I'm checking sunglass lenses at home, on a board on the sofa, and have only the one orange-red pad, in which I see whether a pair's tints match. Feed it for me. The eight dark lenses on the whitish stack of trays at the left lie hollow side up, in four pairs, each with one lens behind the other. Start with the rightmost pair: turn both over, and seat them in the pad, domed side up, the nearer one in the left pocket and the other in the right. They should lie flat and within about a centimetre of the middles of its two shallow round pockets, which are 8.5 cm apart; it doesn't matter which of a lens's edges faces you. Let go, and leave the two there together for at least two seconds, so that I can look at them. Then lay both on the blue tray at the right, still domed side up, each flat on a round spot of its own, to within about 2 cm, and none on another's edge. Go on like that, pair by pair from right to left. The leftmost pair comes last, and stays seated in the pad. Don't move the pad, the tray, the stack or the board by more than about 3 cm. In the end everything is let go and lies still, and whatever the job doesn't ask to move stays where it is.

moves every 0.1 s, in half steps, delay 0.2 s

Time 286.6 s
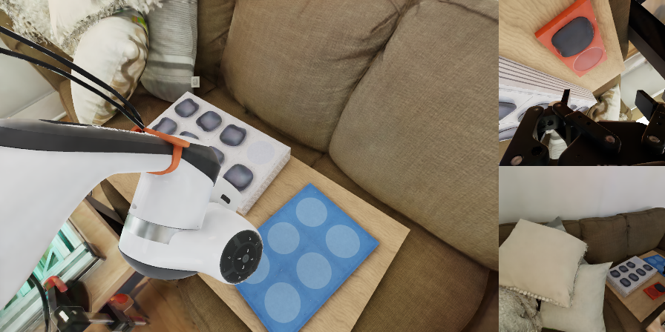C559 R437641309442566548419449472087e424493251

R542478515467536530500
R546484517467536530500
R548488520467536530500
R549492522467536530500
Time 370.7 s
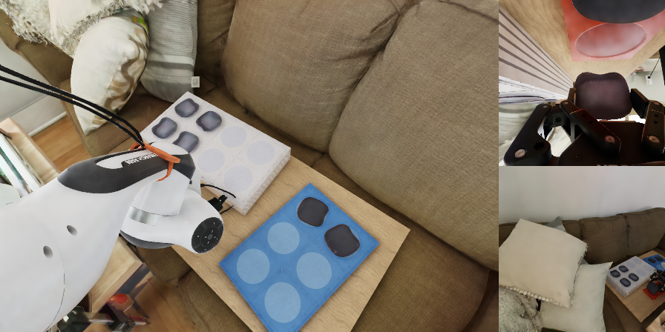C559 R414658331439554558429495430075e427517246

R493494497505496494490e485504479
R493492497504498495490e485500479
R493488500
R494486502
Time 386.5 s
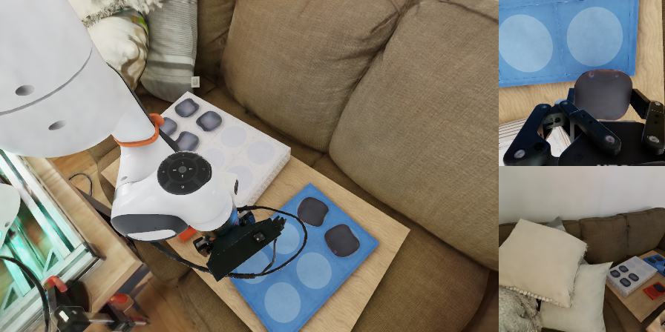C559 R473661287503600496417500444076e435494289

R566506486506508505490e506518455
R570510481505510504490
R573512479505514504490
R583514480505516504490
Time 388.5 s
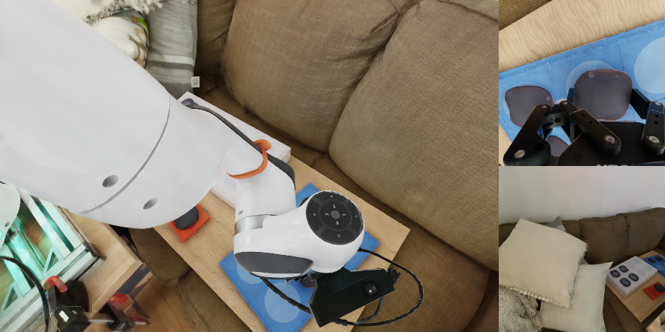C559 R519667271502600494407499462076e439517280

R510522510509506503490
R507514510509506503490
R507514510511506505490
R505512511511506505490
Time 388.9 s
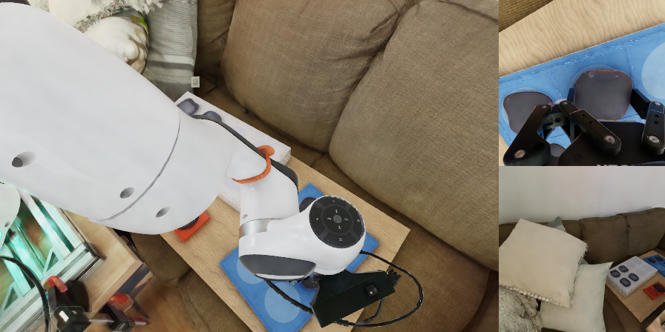C559 R519671271502600494407499462076e439521280

R505510511509506503490
R505506511509506503490
R503504512509504503490
R503500512509504503490
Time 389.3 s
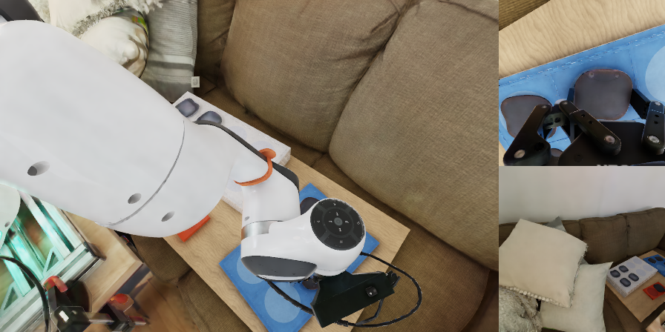C559 R519672271501600494407499463076e439523280

R503498512509504503490
R502498511509504503490
R502498511509504503490
R503498508509504503490
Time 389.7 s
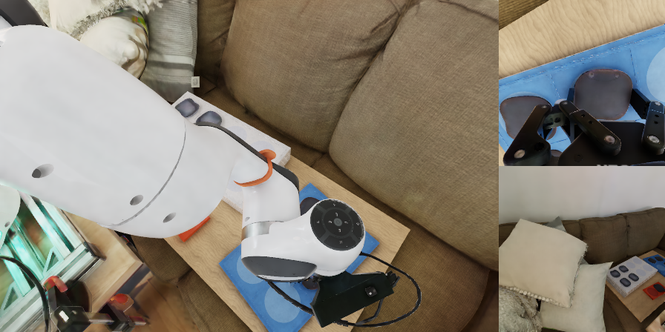C559 R520672271501600495407499464076e439523280

R501500504507500503490
R501500502
hold
hold
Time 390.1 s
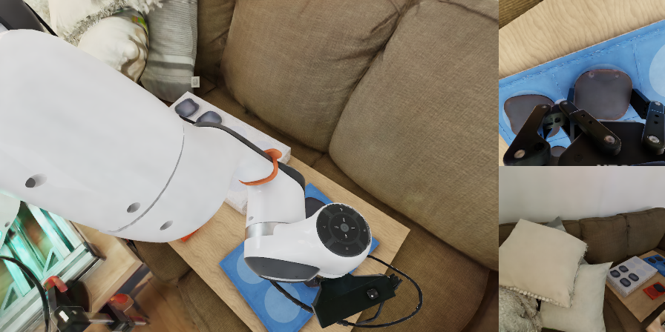C559 R520672272500600499406499465076e439524279

hold
hold
hold
hold
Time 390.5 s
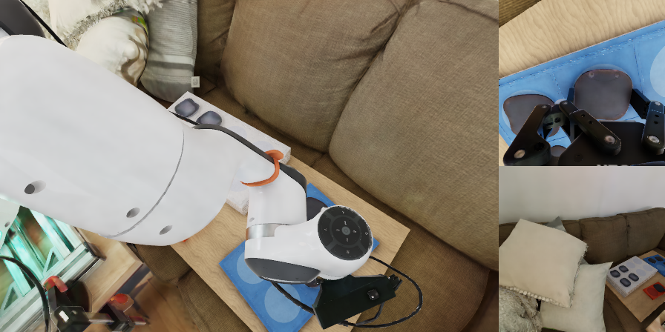C559 R520672272500600499407499464076e439524278

hold
R499498498500500500514
R501498497498500501512
R501490497498500501512
R501484497500500500506
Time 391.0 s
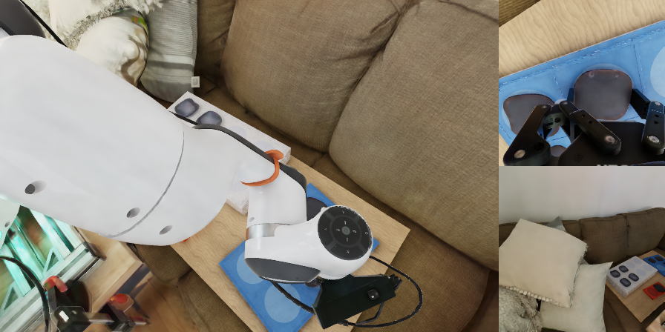C559 R520672272500600499407499464084e439524278

R499476498
R496468498
R481456504
R464444508
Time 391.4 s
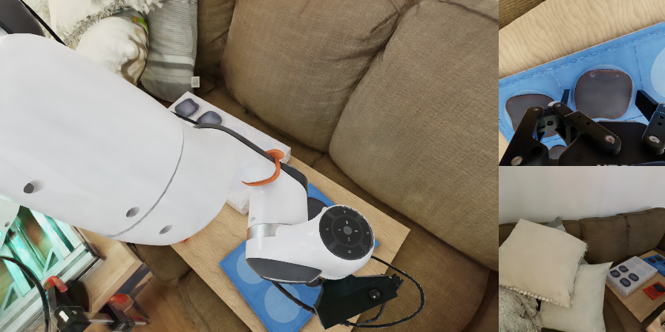C559 R521671272500600499407500464087e439523278

R432444517498498501500
R409444526498496501500
R404452527
R393460527498494501500
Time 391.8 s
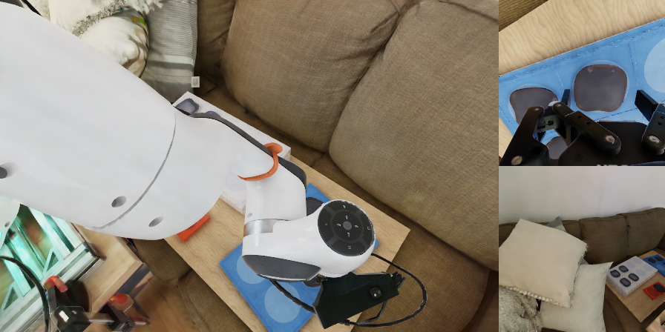C559 R516667274500600499407500463087e439516279

R387464526
R380466526497494499500
R405468517
R404468515497496499500
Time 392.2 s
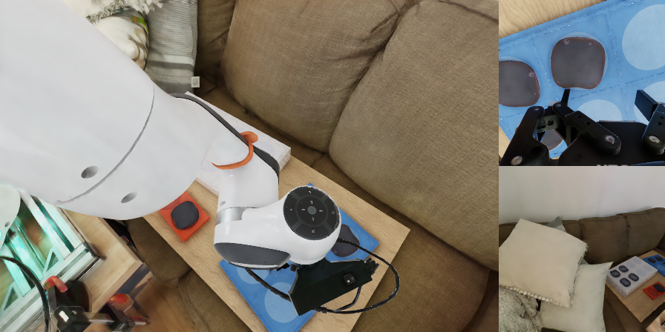C559 R504666279499600500408499461087e438508280

R402466516496494498500
R391466519496494498500
R411468512496494498500
R408466514496494498500
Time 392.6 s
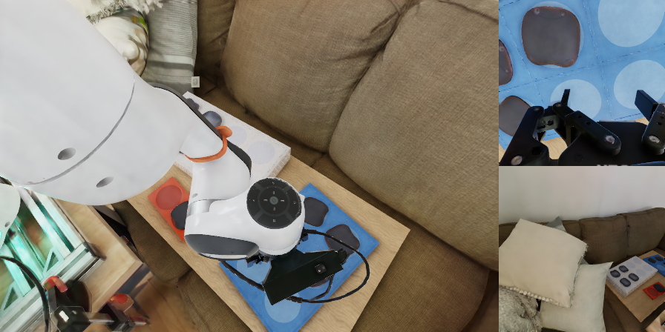C559 R492665283499600500409499459087e437503282

R406466516496494498500
R396466518496494498500
R414466513496494498500
R412468517496494498500
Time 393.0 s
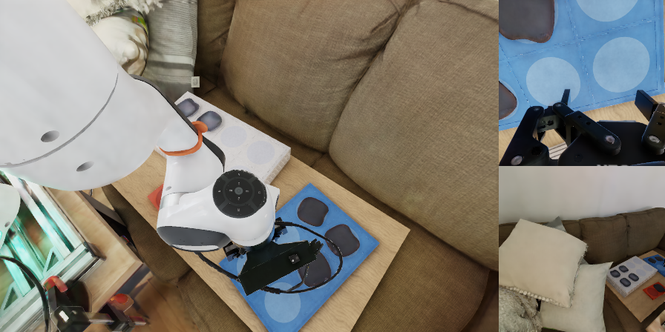C559 R481665286499600500410499457087e436499284

R410468521496494498500
R400470527496494498500
R419470519
R419472524498496497500
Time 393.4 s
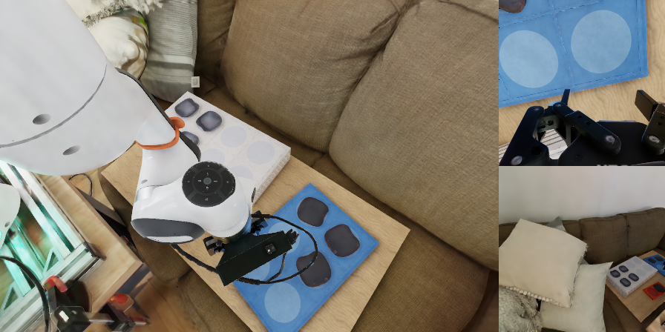C559 R470665290498600500412498453087e435497287

R418472529
R409474533498496497500
R426474526
R425474529498496497500
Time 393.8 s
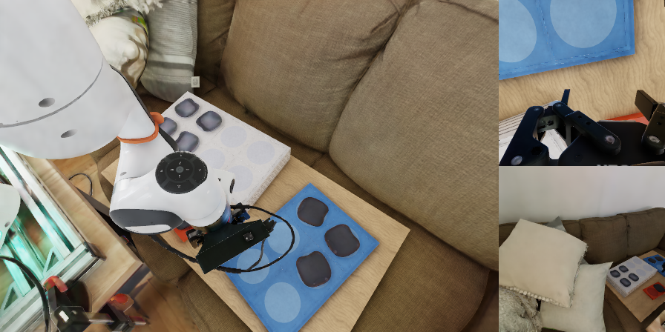C559 R460665295498600500413498450087e435496292

R423476533
R414478537498496497500
R430478526
R430484526
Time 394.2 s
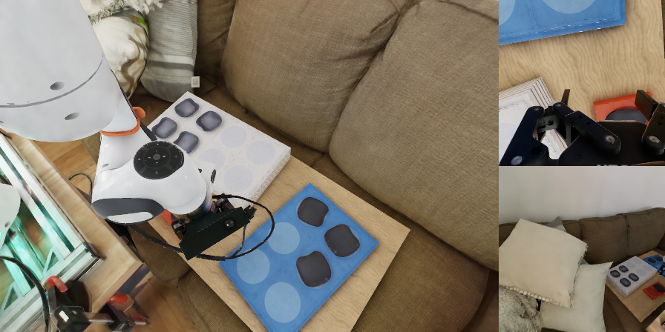C559 R452665301498600500415498447087e435496297

R435488522497500495500
R437492521498500494500
R440494519
R454492510
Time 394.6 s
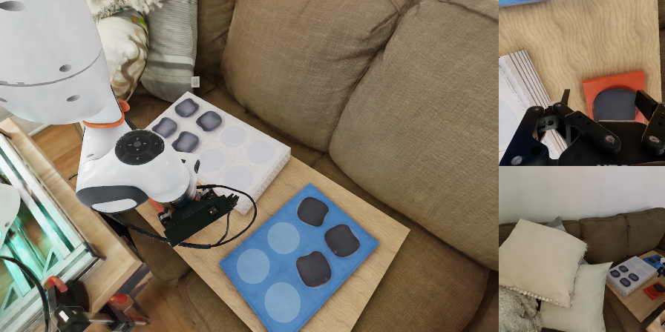C559 R443665306498600499416498445087e434497303

R463494506499502496500
R469494504
R472496505
R472496505501502497500
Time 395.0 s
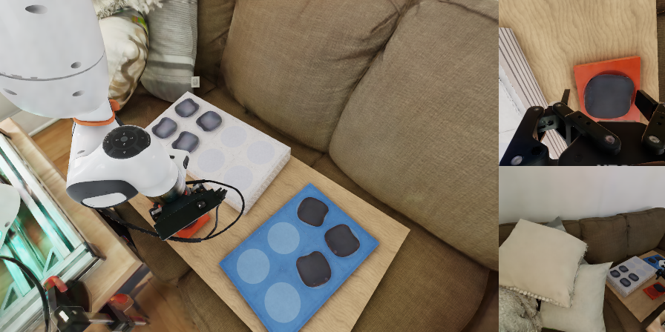C559 R438667308499600499417498444087e434499307

R471496508
R476498507e495506525
R478500507e495510525
R483498504
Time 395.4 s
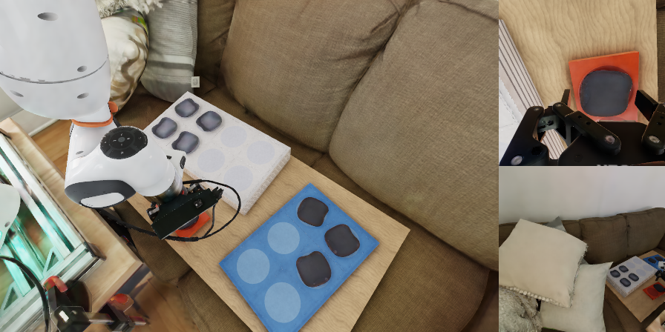C559 R435668309498600498418498443087e434501309

R488496501
R493494500
R494492499
R497492499
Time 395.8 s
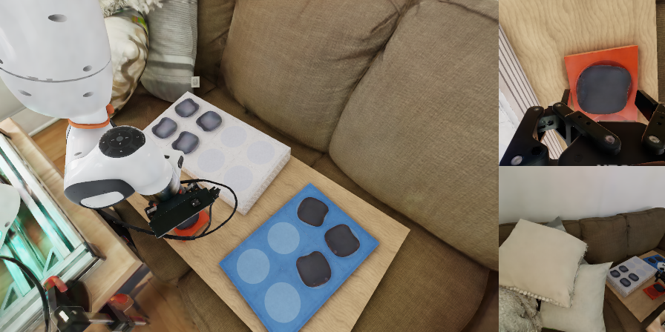C559 R434669310498600498418497444087e434502311

R497490499
R494492499
R492492498
R490492500
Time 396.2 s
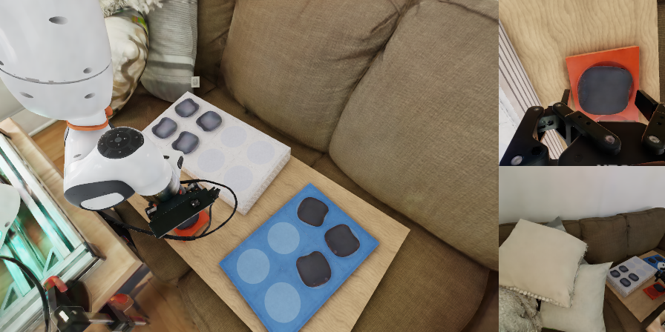C559 R434669310500600499417499444087e434503311

R493494500
R497496499
R500496500
R502496499
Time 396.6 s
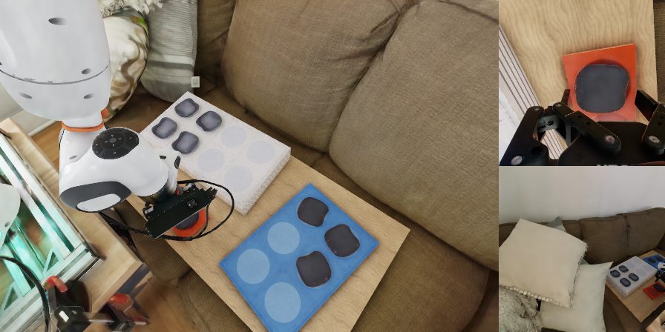C559 R433669310500600499417499444087e434502312

R502496499
R503496501
R503496501
R503496501
R503496501
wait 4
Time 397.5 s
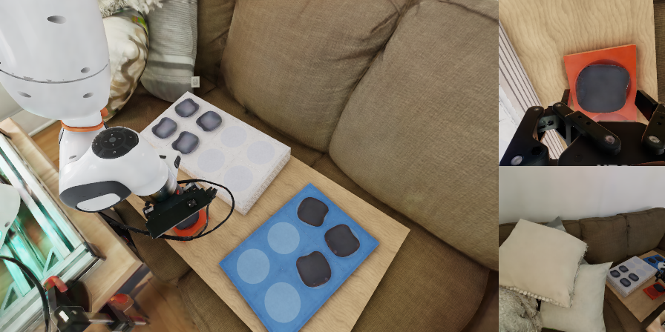C559 R434668310501600499417500444087e434503312

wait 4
R499512498
R499522498
R499532498
R499542498
R500542500
R503538501
R506532501
R507528503
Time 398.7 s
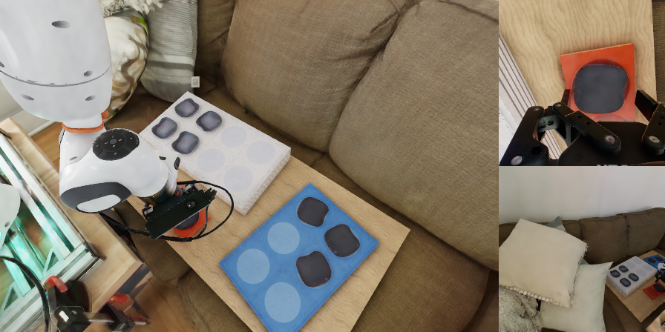C559 R432670309499600498417499444087e434504312

R508524502
R506522501
R503516501
R503510501
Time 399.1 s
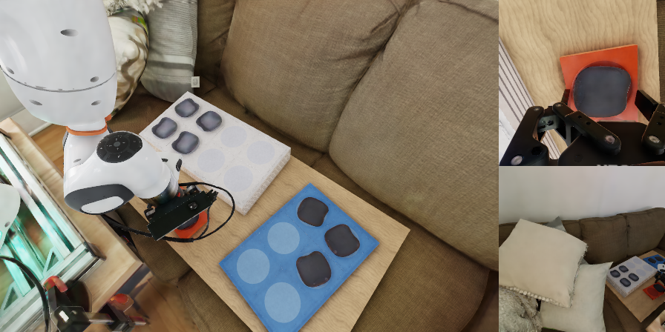C559 R433672309500600498417499444087e434506312

hold
hold
R501494502499500498479
R500492500499500498479
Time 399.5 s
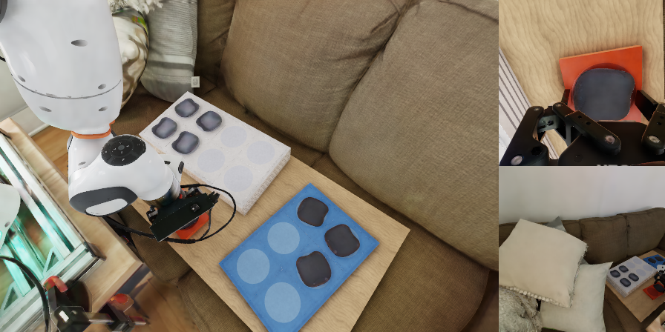C559 R433674309500600499417499444086e435508312

R497492499500500500475
R496496498498500501485
R493492497498500501460
R493484497498500501460
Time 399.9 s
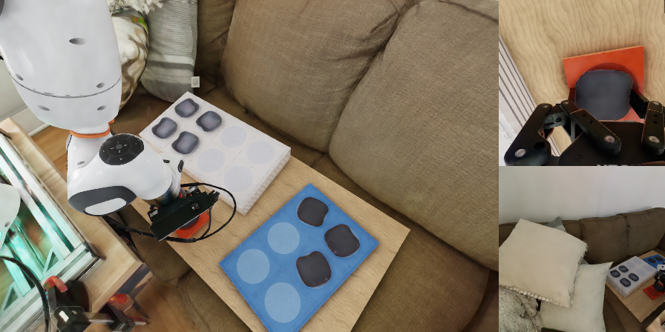C559 R434673310501600499417500444074e435508312

R497466495498500501460
R498448494
R516434484497506502490
R531422474498510504490
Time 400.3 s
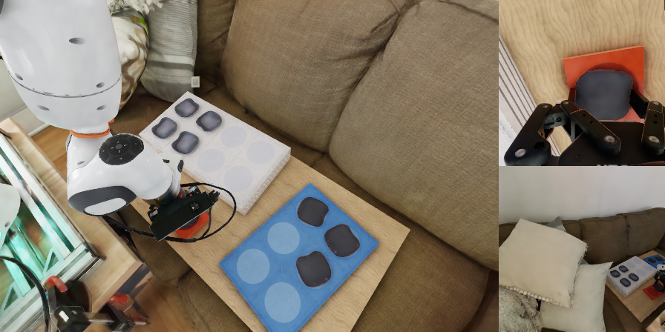C559 R435672310502600499417501444074e434505311

R549430459498516504490
R562440448499522506490
R560452449499522506490
R564464452499522506490
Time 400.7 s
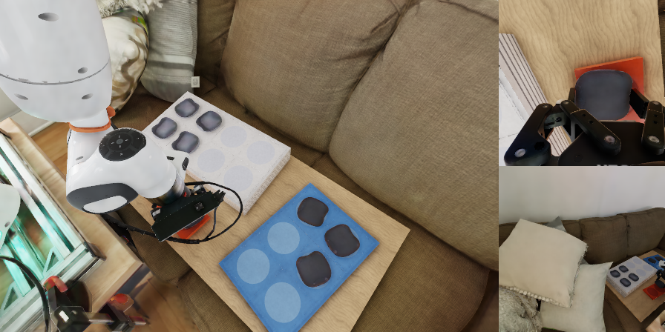C559 R442666306502600499414501450074e434499307

R569474455501522504490
R574480459501522504490
R552484477502516506490
R554484480502518506490
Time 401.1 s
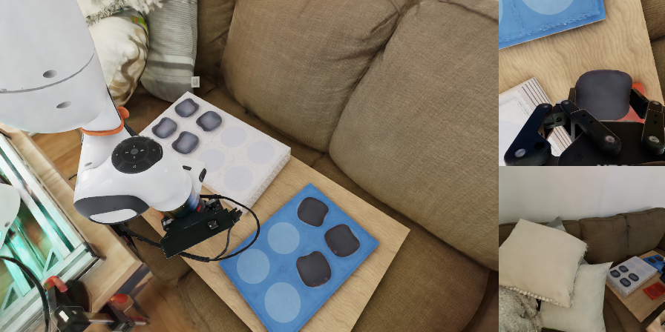C559 R453663297502600498409501460074e434495298

R558484482502520506490
R567484478501524504490
R577484479501530504490
R585486483502536503490
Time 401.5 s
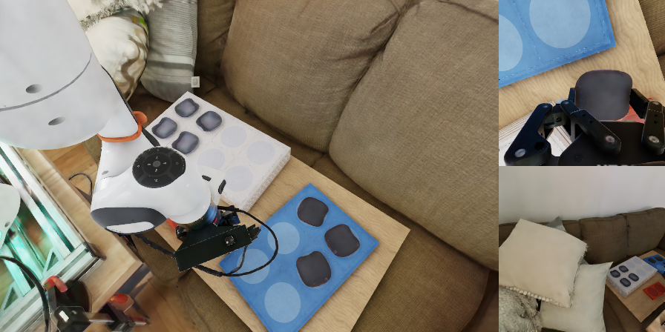C559 R464662290502600497405501469074e434494291

R568490493503532505490
R568494507503538505490
R567502517503544505490
R577508525503550505490
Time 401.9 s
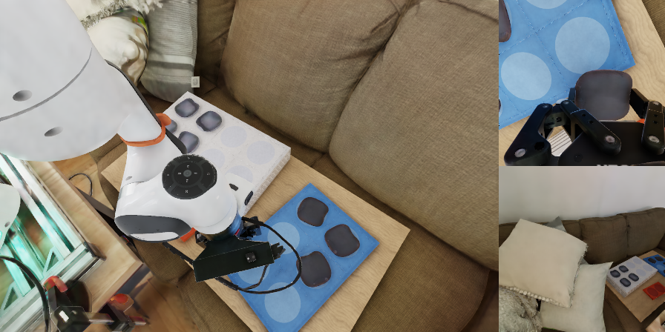C559 R476660287502600498401501485074e435494289

R584514530502552503490
R587518532501554504490
R589522534501556504490
R584526530501552504490e514552534
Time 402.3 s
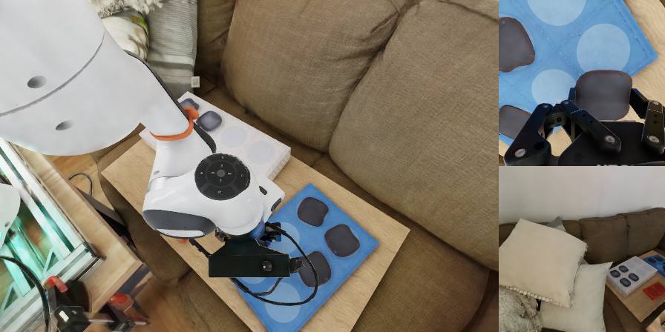C559 R488661289501600499401501511074e436497290

R576528523501546504490
R556526518499536503490
R540532512498526504490
R526536514498520504490
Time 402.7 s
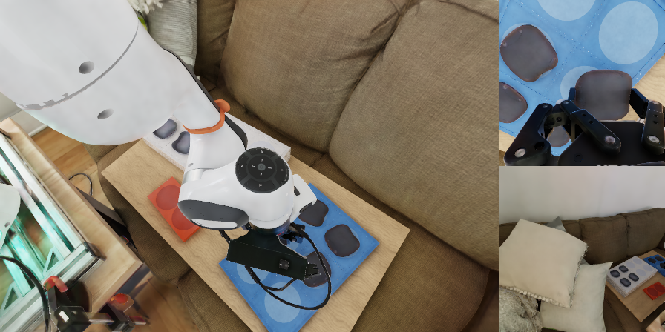C559 R499663291501600500405501531074e437503292

R520536515499516506490
R514528517499512506490
R510524515499508503490
R507520514499506503490
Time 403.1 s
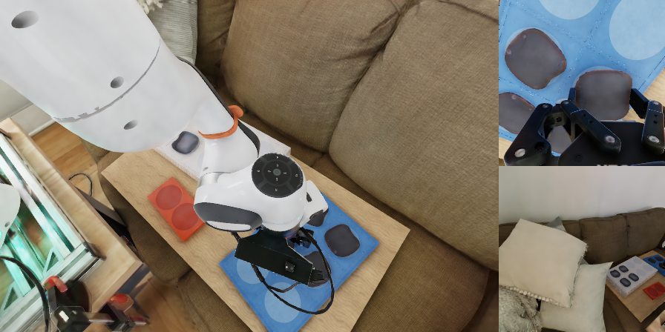C559 R501667291500600499407501537074e438507293

R505520514499506503490
R503518515499504503490
R502518513
R502518513
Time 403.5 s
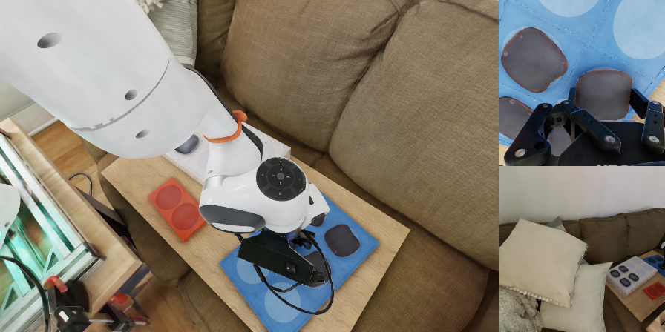C559 R502670291500600499408501538074e439511293

R502514513
R503512515
R503506515
R503504515
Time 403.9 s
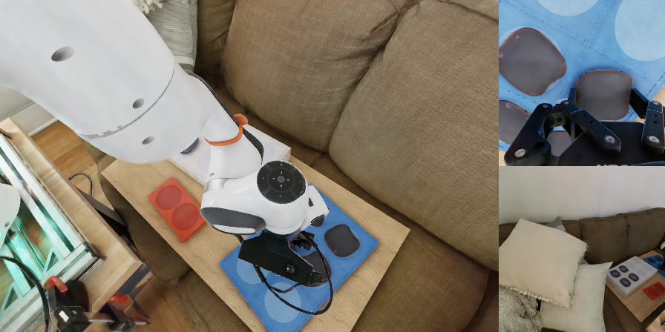C559 R502672291500600499407500538074e439512293

R502502513
R502502513
R499502513
R500502510
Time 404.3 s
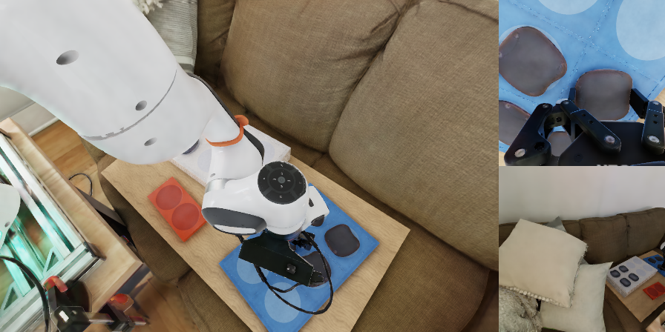C559 R502672292500600499408501539074e439513294

R498500504
hold
R499500496
R499500496
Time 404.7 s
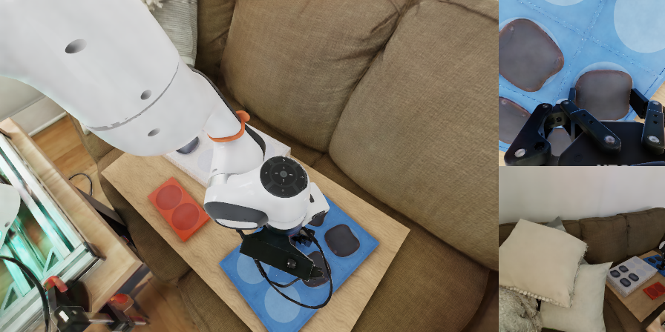C559 R502672293499600499408500539074e439513295

hold
hold
hold
R500498500501500502514
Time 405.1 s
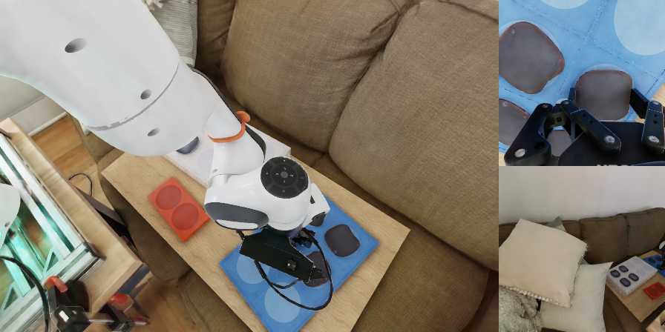C559 R502672293499600499408500539074e439513295

R500498500501500502514
R500492500500500500514
R500488500500500500509
R499478498501504502500
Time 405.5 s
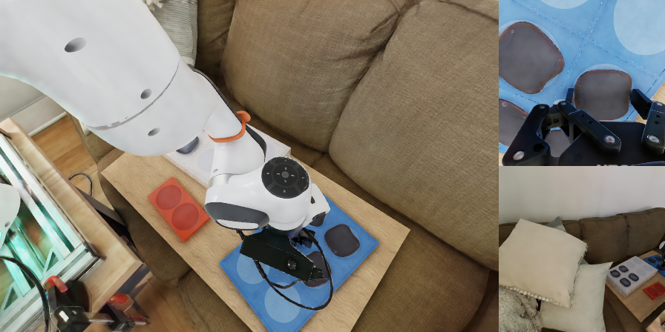C559 R502672293499600499408499539087e439513295

R497468499499506503500
R495446503498512508500
R490426507497518514500
R484414516495528521500
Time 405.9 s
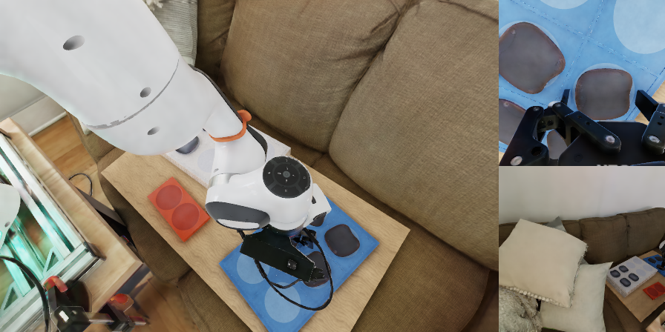C559 R502671293498600499409498542087e438512296

R478410525493534524500
R472416534492538527500
R468424539491542530500
R462436543491544530500
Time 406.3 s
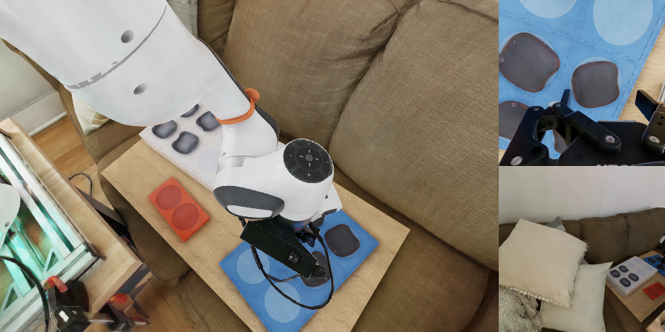C559 R501661296486599498418489556087e437506299

R461444546490544531500
R455456555490544531500
R452462564490546531500
R465474548492532520500
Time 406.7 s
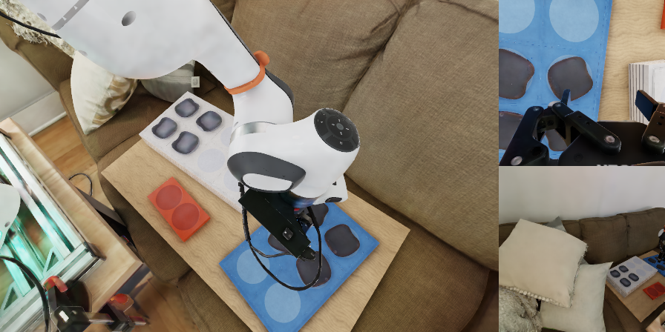C559 R494652306467595501437478575087e435502305

R465480551492530520500
R458484555491532523500
R466486543492528517500
R465490551494530519500
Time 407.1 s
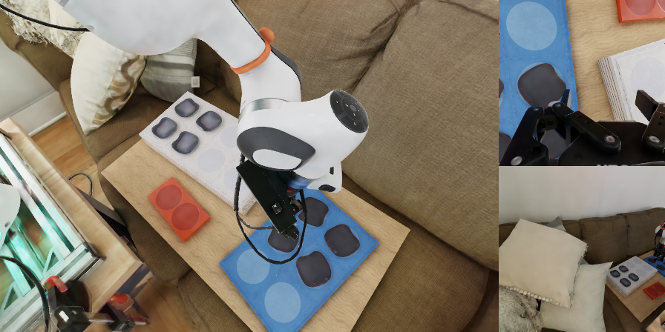C559 R489649315457590504453474585087e434502308

R461492560493532522500
R466494553494528519500
R464494561492530520500
R459494567491534523500
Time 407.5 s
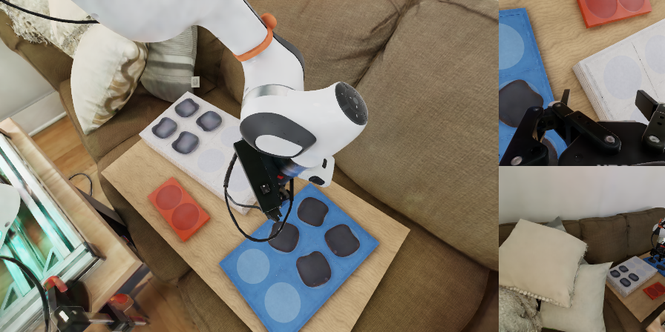C559 R484647323450586508467472590087e434502310

R465496558494530519500
R462498562493530522500
R459498567494534523500
R465498558495530521500
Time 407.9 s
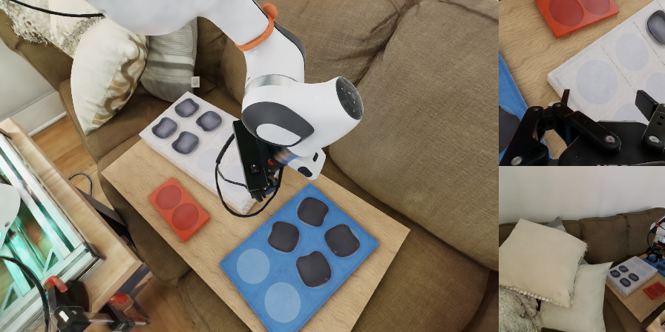C559 R478645332443581514484473595087e434504312

R462502565493530522500
R458504570491532523500
R460504566492530520500
R456506571493530522500
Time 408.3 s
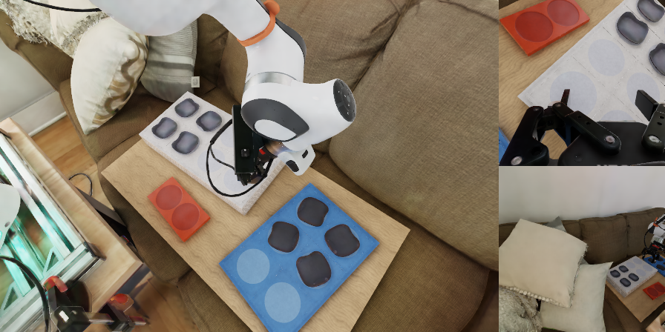C559 R471645344437574523505474596087e434506314

R454506575491532523500
R460506566493528522500
R459508567493530522500
R456508571491530523500
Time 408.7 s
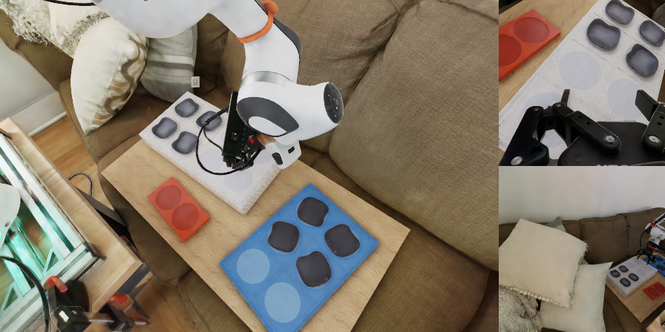C559 R465645355433568531521478595087e434508315

R457508568493530522500
R454508570491530523500
R450508575491532523500
R453506569491530523500
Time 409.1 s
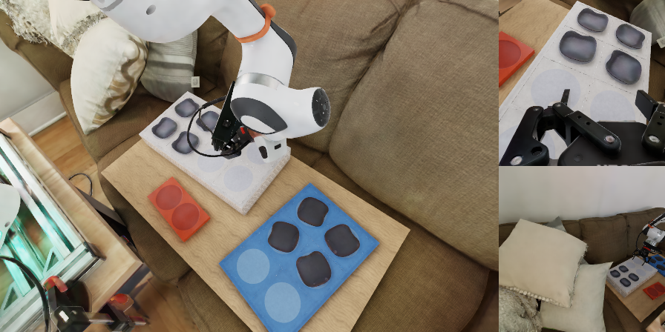C559 R459646367432561540538483591087e433510317

R452508564491530523500
R455512555490528521500
R460512547491526518500
R463514538490522514500
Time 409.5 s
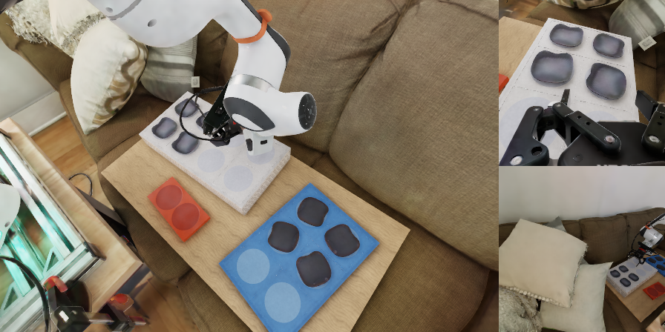C559 R454646377431555548550488586087e433513318

R469516529491520511500
R474518523492518510500
R477518516491516508500
R481520511491514508500
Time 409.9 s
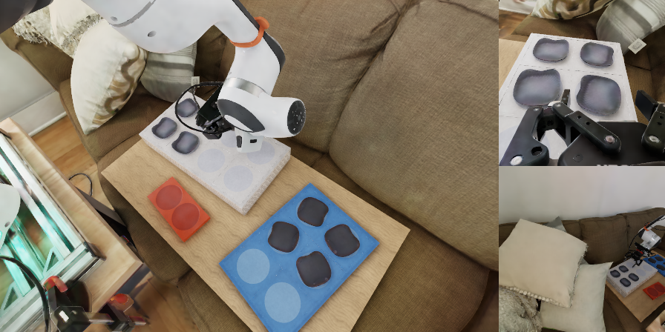C559 R451647383432550553559494581087e433514319

R482518510492512506500
R485520506492512506500
R486522505493512505500
R488518501493510505500
